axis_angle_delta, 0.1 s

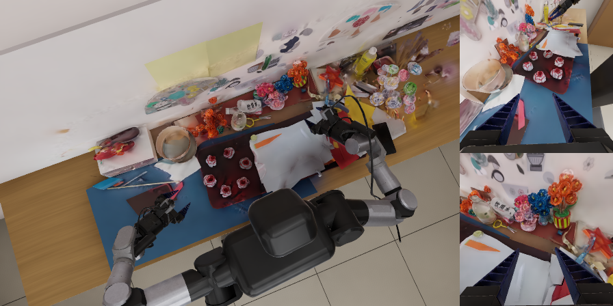R 379 -433 108, 80 23 -55, 28 -96 2, 76. L 288 241 148, 29 -80 -52, -95 -33 -2, 71. Camera 165 83 1488, 15 -8 -99, -44 -90 0

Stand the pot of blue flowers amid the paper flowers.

right position: 3.3 -0.1 -1.5; rotation: 0.62 -0.35 -0.70 1.4; gripper: 6.7
left position: -0.2 0.7 0.4; rotation: 0.64 0.58 0.50 2.0; gripper: 7.2
